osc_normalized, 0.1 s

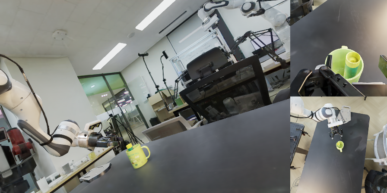R 668 144 139, 41 -78 -47, -88 -47 1, 76. Camera 157 -518 242, 81 59 6, 54 -70 -47

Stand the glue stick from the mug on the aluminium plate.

[0.009, -0.024, -0.029, -0.002, 0.005, -0.001, -0.31]
